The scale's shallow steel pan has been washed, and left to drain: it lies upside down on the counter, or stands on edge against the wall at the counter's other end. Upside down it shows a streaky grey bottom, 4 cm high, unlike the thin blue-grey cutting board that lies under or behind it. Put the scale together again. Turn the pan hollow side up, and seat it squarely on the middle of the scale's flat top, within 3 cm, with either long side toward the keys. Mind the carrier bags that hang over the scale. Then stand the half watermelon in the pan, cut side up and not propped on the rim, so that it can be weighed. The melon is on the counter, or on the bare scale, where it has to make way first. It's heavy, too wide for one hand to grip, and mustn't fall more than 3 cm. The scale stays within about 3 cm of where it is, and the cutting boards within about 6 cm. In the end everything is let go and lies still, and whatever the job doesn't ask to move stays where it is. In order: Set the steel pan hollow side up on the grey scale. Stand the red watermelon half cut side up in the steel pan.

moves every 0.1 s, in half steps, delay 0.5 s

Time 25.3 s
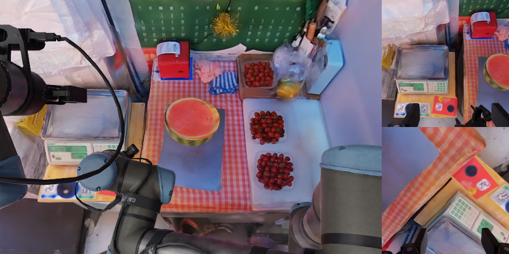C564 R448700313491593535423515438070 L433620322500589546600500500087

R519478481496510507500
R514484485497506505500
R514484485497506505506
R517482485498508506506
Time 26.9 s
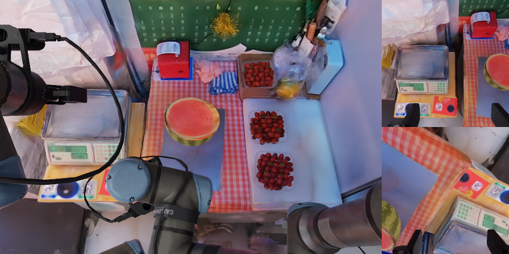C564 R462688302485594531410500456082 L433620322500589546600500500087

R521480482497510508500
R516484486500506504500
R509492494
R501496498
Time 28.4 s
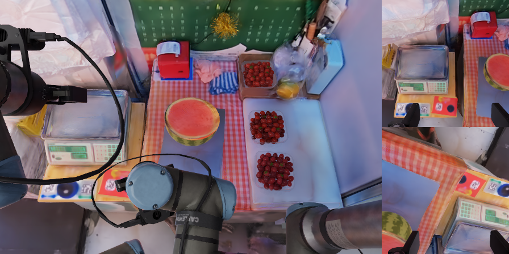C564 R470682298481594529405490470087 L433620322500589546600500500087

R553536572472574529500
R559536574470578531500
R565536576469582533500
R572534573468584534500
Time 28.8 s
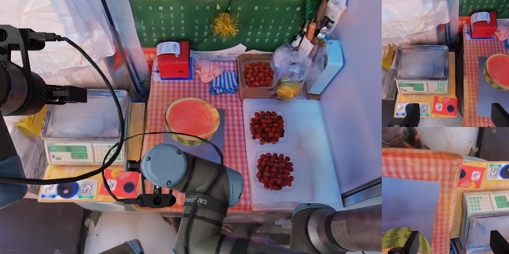C564 R474687306478594525403477501087 L433620322500589546600500500087

R578532572468584534500
R581526569468582534500
R586524565467582536500
R586520558470578535500
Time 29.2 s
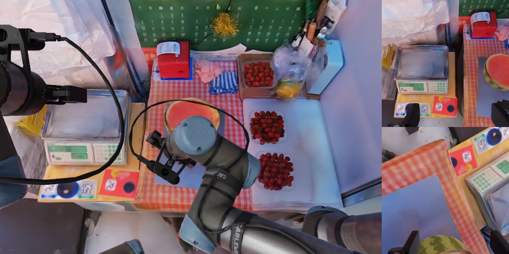C564 R484693319470593520421464550087 L433620322500589546600500500087

R586518551471572534500
R582514546472566532500
R579512539473560530500
R571508529477554528500
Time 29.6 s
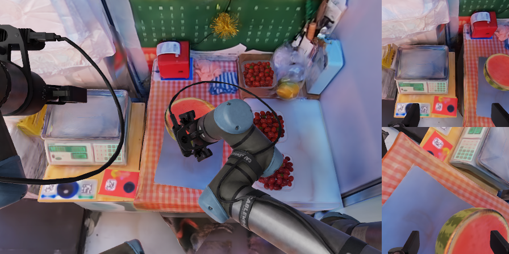C564 R498698333460589520468466588087 L433620322500589546600500500087

R563506524482546524500
R551504516485536519500
R537504512489526514500
R523502505492516509500
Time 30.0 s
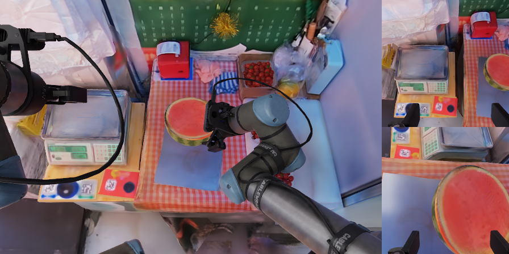C564 R513701342451584525517482597087 L433620322500589546600500500087

R511502502498506503500
R504502500
hold
hold
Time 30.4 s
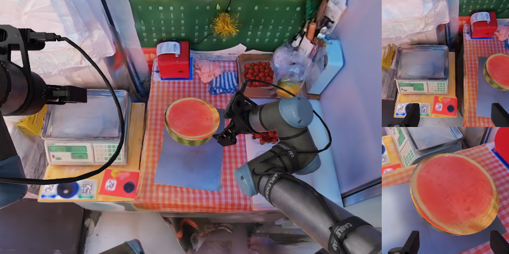C564 R524702347447580530545497589087 L433620322500589546600500500087

hold
L502502504500502500500
L504510512497508501500
L507520526496516500500
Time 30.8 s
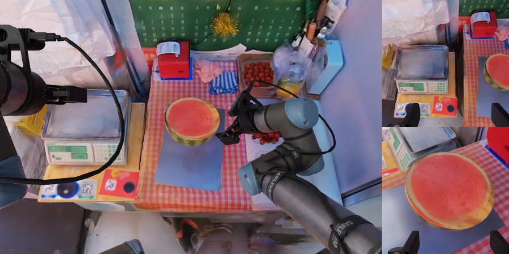C564 R526702347446579530549500587087 L433620322500589546600500500087

L513534539493526500500
L518542550493534500500
L521556559490544501500
L525566564491550499500
L531576570492554497500
L537584572493558496500
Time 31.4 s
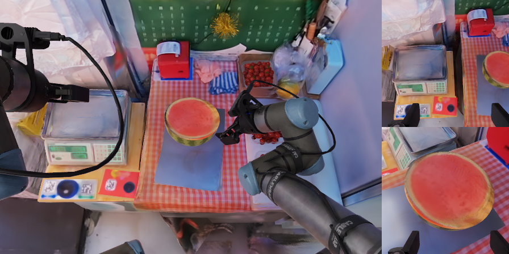C564 R527702347446579530549500587087 L434622325502590544600500494087

L543594573493562496500
L547600571494566494500
L552604567497566491500
L554608561499566487500
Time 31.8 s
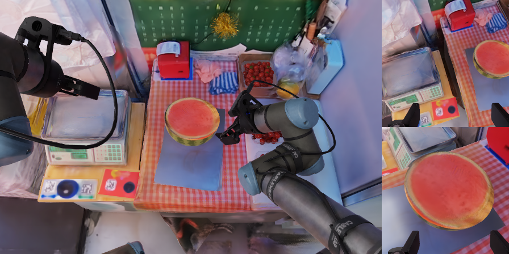C564 R527702347446579530549500587087 L438633336514592537594499466087

L557612556501564487500
L558614550504564486500
L560614544505560484500
L558610535506558483500
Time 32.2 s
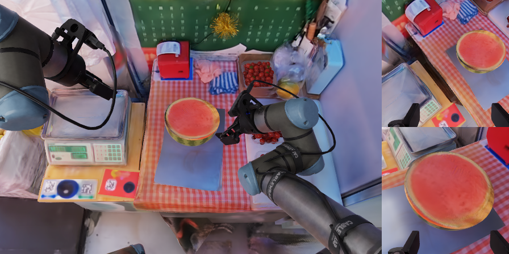C564 R527702347446579530549500587087 L446650349530592525573495432087

L556606527507554481500
L554600520509548482500
L551592516509542482500
L546582510508536484500
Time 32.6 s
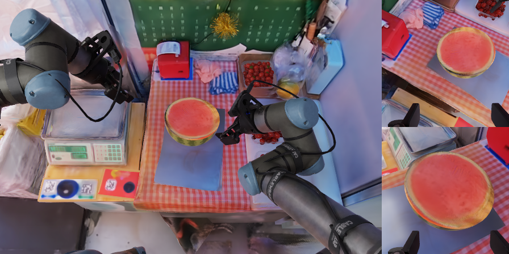C564 R527702347446579530549500587087 L457670359545589511539491409087

L539570506507532485500
L531558503506524487500
L524544504505518492500
L515528503503510495500
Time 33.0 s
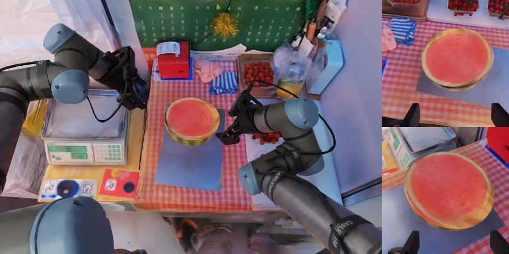C564 R527702347446579530549500587087 L467688364556583498506494400087

L507512500
L503504499
hold
hold
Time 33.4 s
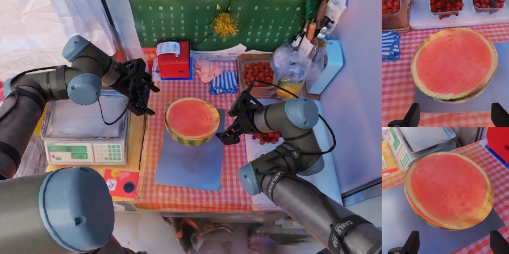C564 R527702347446579530549500587087 L474701365562578491487499401087

hold
R499512502 L501514498
R497524501 L503526499
R497532501 L503534499
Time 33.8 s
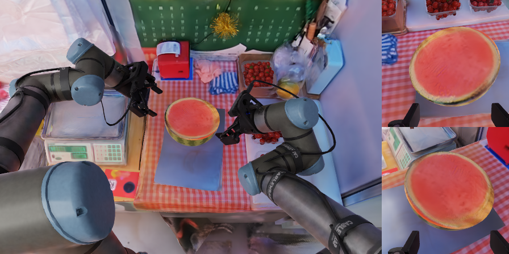C564 R527702347446579530549500587087 L475703366563577490484500401087

R497522501 L502524501
R499522502 L502524501
R497526501 L502526501
R497532501 L503532499
R497522501 L503522499
R499522502 L502522501
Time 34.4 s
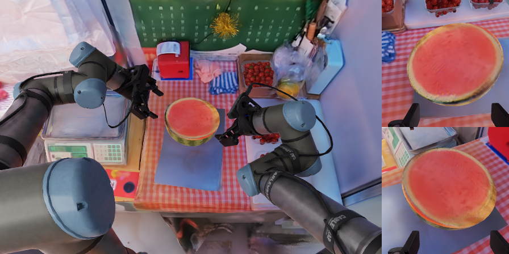C564 R526706347446579530549500587087 L476707365563577489483500401087

R497526501 L502526501
R496534502 L502534501
R497522501 L503524499
R499522502 L503524499
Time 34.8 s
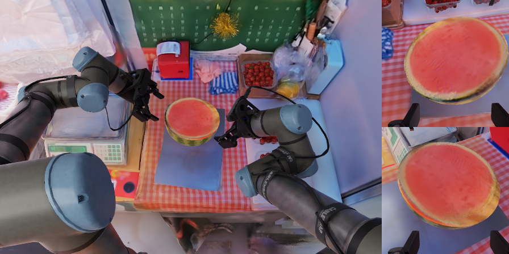C564 R526711348446579530549500587087 L476712365563577489483500401087

R497524501 L503526499
R496532502 L502534501
R497522501 L502522501
R499522502 L502522501
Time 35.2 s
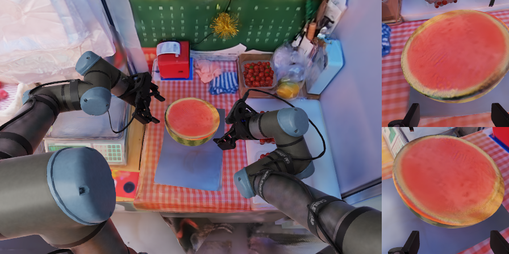C564 R526716348446579530549500587087 L476716365563577489483500401087

R499526502 L504526500
R497534501 L504534500
R497522501 L503524499
R497522501 L502522501
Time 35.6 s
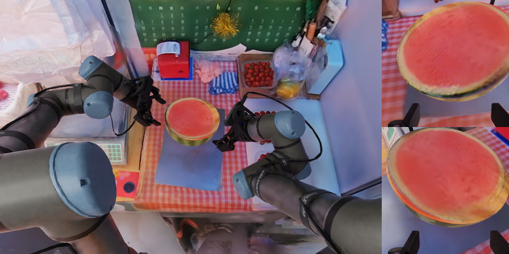C564 R525720348446579530549500587087 L477721365563577489483500401087

R496524502 L503526499
R496530502 L504530500
R493530503 L506530499
R493530503 L506530499
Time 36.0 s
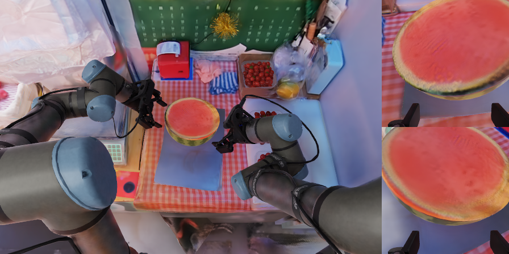C564 R525725349446579530549500587087 L477726365563577489483500401087

R494522501 L504524498
R492520505 L507522500
R488522507 L512524500
R490520505 L510520499
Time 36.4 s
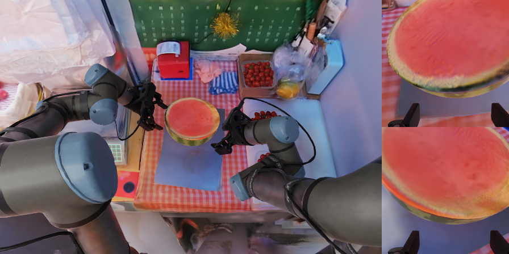C564 R525730349446579530549500587087 L478730365563577489483500401087

R487510509 L512512496
R484504511 L517506496
R477502514 L524504496
R478498512 L523500498
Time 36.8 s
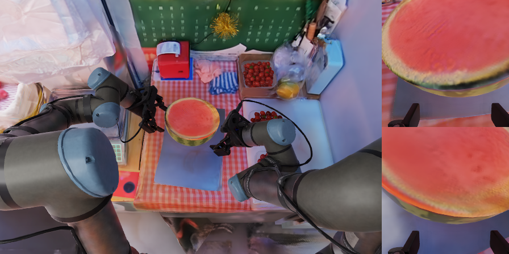C564 R524734349446579530549500587087 L479735365563577489483500401087

R478496512 L522498495
R480498513 L521498497
R485500509 L514500497
R492498505 L507496500
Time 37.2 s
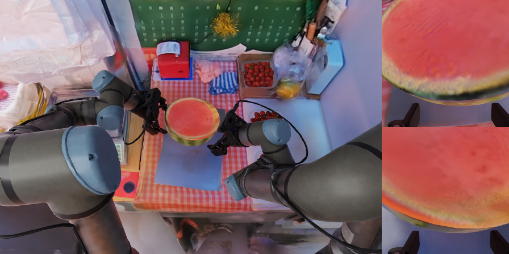C564 R521736351447579530549500587087 L482737365563577489483500401087

R496494500 L504496500
R496484500 L504484500
R494472501 L503474502
R494462501 L503464502
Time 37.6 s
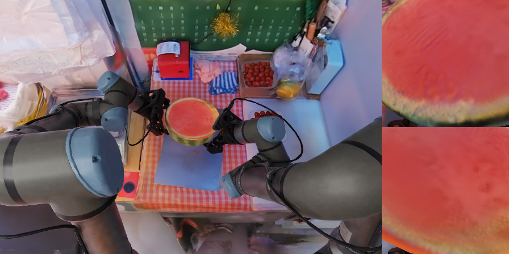C564 R518736353447579530549500587087 L486737364563577489484500401088

R493460503 L501462506
R493460503 L502460504
R495462504 L501460506
R495472504 L501472506
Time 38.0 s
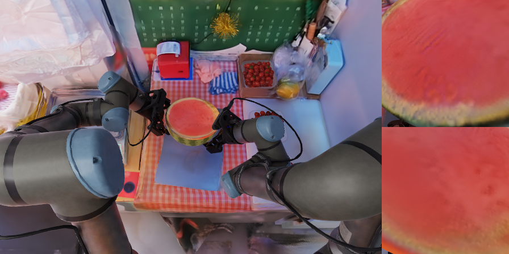C564 R518736353447579530549500587087 L486736364563577489484499401088

R493484503 L501484506
R493492503 L502492504
R493492503 L502492504
R493492503 L501494503
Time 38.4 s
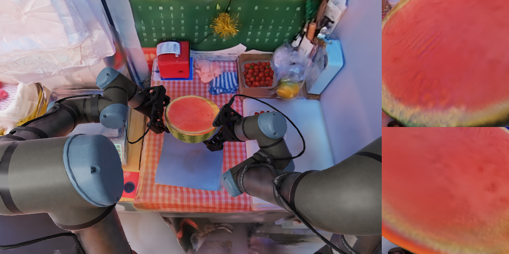C564 R518730353447579530549500587087 L486731363563577489483499401088

R493492503 L501494503
R493492503 L501494503
R493492503 L501496503
R493492503 L501496503
R493492503 L501496503
R493492503 L501496503
R493492503 L501496503
R493492503 L501496503
R493492503 L501496503
R482492505 L489496502
R471492508501496503500 L476494504501498498500
R463492509 L467494503500496500500
R464492508502494501500 L468496501500494500500
R462494507 L470496502
R462494507502494501500 L468496501501494498500
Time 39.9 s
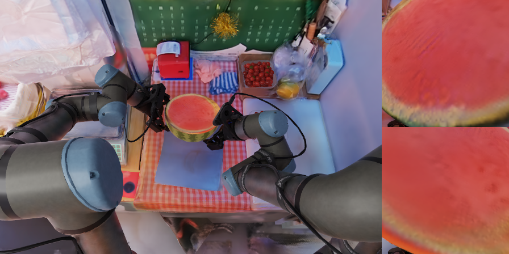C564 R518728353447579530549500587087 L486729364563577489483499401088

R462494507 L467494503
R467492507499494502500 L475494503
R467492507 L475496503500496500500
R467492507502494501500 L472496503
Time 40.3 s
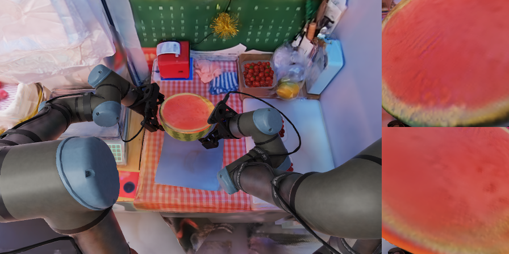C564 R513728354446579529548500588087 L480729364563577490486499401088

R461492506502494501500 L468496501502494501500
R462494507502494501500 L470494502
R461494508502494501500 L468494501502494501500
R460494507501494503500 L468496501
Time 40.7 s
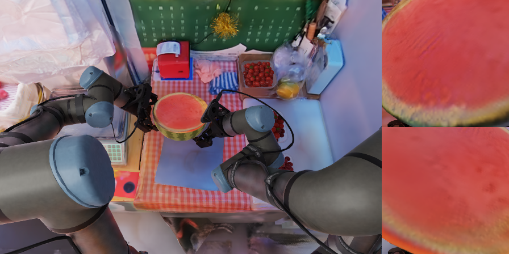C564 R508728355446579527545501589087 L475728364564577492488499401088

R460492507501494503500 L467496503501494498500
R466492504 L475496503
R468492505502494501500 L476496501501496498500
R465494506 L475496503500496500500
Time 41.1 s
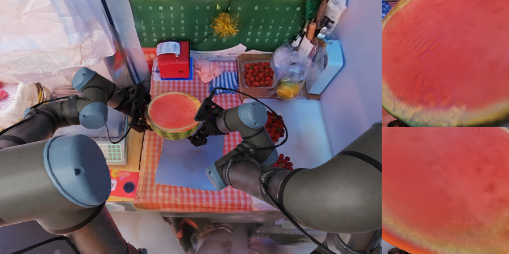C564 R502728356445579526543500590087 L469728364563577494491500400088

R460494507502494501500 L468496501
R461494506501494503500 L468496501500496500500
R461492506501494503500 L468494501501496498500
R461492506502494501500 L469496504500494500500
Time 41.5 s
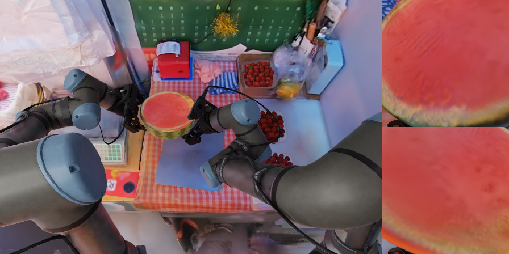C564 R497728357444579524541501591087 L464728364564577496494500400088

R461494506502494501500 L468496501
R467494507 L476496501500496500500
R465494506501494503500 L475496503501496498500
R463494505 L473498504503494499500
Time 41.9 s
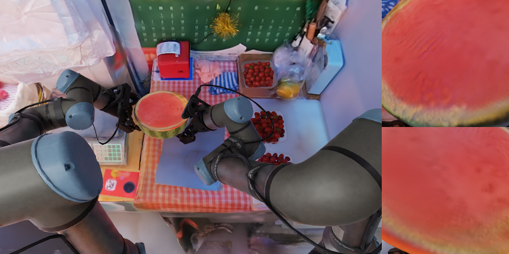C564 R491728358443579523538500593087 L458728365564577497496499400088

R459494504500494500500 L468500501
R459494504500494500500 L468500501500496500500
R460494507502492501500 L468498501500496500500
R460494507501494503500 L470498502500494500500
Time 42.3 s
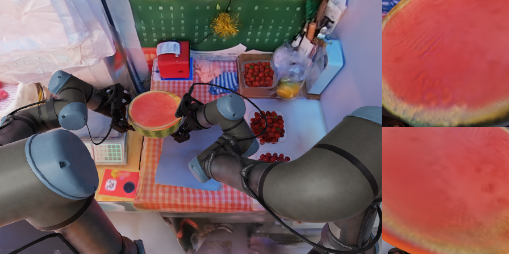C564 R486728359443579521535500594087 L452728365564577499499499400088

R459494504501494503500 L468500501
R465494503 L476500501500496500500
R465494503501494503500 L476500501
R463496505501494503500 L473500502500496500500
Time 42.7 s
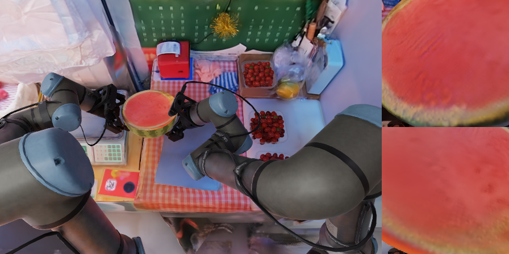C564 R481728360443580520533500595087 L447728365564577501502500400088

R459496504501494503500 L468502501501494498500
R459496504502494501500 L468504501
R459496504502494501500 L470504502501494498500
R458498506502494501500 L470504502
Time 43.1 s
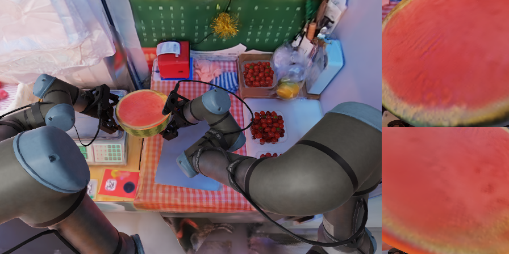C564 R475729361442579518530500595087 L441728365564577503505500400088

R459498504501494503500 L470504502500496500500
R465496503 L476504501
R465494503501494503500 L476504501498496499500
R462496504502494501500 L473506502498496499500
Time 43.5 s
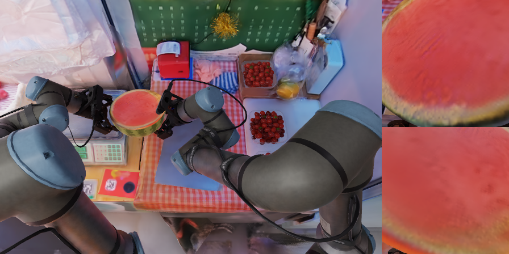C564 R470729362441579516527501596087 L435729365564577505508500400088

R459498504502494501500 L468506501500494500500
R459498504502494501500 L470506502
R459498504501494503500 L470506502500494500500
R459498504501494503500 L471506500
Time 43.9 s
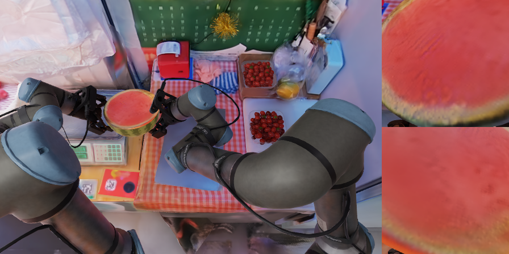C564 R464730363441579515525501597088 L430730365564577506510500400088

R457498503501494503500 L469506499498494499500
R465496503501494503500 L476504501
R465498503501494503500 L476506501501496498500
R463498502501494503500 L475506503501496498500
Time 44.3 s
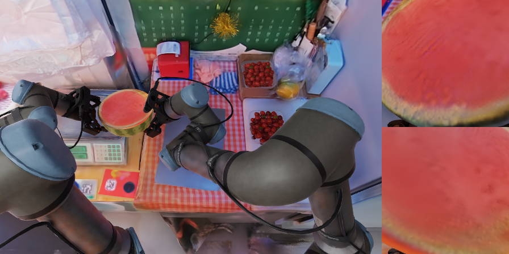C564 R459731364441580513522500597088 L424731365563577508513500401088

R459498504502494501500 L470508502
R460498503502494501500 L471508500500496500500
R459498504502494501500 L470506502500496500500
R459498504501494503500 L470506502500494500500
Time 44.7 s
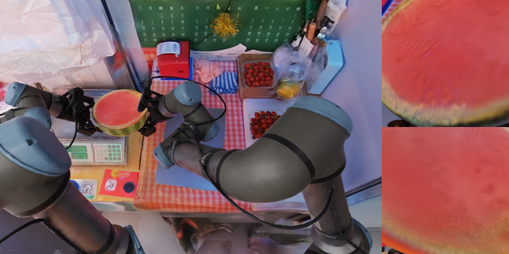C564 R454732366440579512519500598088 L419732365563577510516499401088

R459498504499494502500 L470508502
R466498502 L477506502500496500500
R464498501501494503500 L476506501500496500500
R463498502501494503500 L476506501
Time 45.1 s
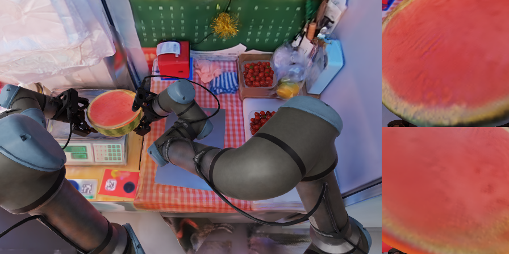C564 R448733367440579510517500599088 L414733366563577512518500402088

R457498503501494503500 L471508500498496499500
R457498503502494501500 L470508502500496500500
R458496502502494501500 L471508500501494498500
R458496502502494501500 L471508500
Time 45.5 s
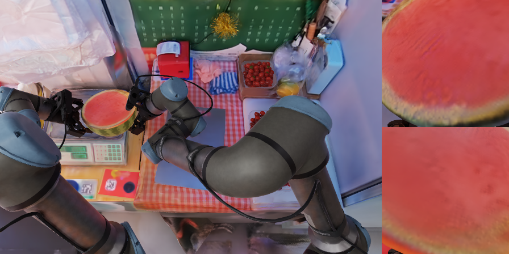C564 R443735368440580508514501599088 L408734366562577513521500402088

R460498503501494503500 L473506502499494497500
R465498503501494503500 L477506502
R465496503501494503500 L477506502
R463498502 L475506503500496500500
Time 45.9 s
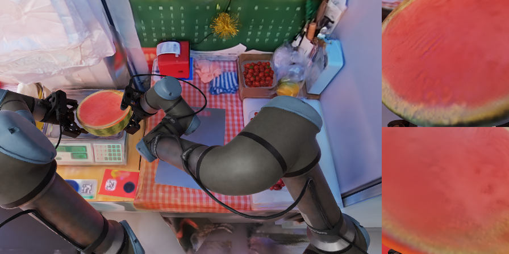C564 R437736369440579507511501599088 L403735366562577515524500403088

R457498503501494503500 L470506502
R459498504501494503500 L472508503500494500500
R459498504501492503500 L472508503
R460498503501494503500 L472508503500494500500
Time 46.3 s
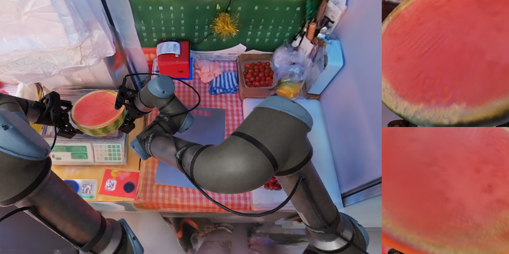C564 R432737370439579505509500600088 L398737366562577517527500404088

R457498503501494503500 L472508503
R466496502 L477508502
R467498507502494501500 L480508506499496497500
R467498510502494501500 L481508511
